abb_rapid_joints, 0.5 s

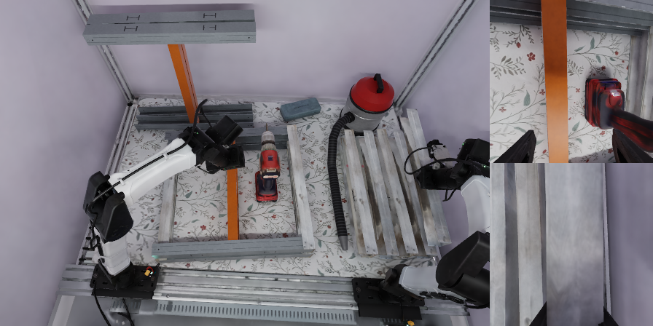R joints -25 83 64 -46 -9 -24, 321 -517 153, 45 -3 -89, 1 -100 4, 34. L joints -43 112 100 -55 -1 -51, 340 87 161, 30 -25 -92, 9 -95 29, 71. Camera -99 15 955, 49 3 -87, 5 -100 -1
T_ROB_R: MoveAbsJ [-25.0,83.2,64.4,-46.3,-9.3,-23.6], vmax, fine, tool0;
T_ROB_R: g_MoveTo 34.2;
T_ROB_L: MoveAbsJ [-42.6,111.6,99.7,-55.5,-0.6,-50.9], vmax, fine, tool0;
T_ROB_L: g_MoveTo 70.6;

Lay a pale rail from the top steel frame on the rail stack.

T_ROB_R: MoveAbsJ [-25.6,83.4,61.7,-46.6,-9.9,-23.9], vmax, fine, tool0;
T_ROB_R: g_MoveTo 10.2;
T_ROB_L: MoveAbsJ [-43.7,114.4,100.1,-57.8,-1.5,-50.1], vmax, fine, tool0;
T_ROB_L: g_MoveTo 68.3;
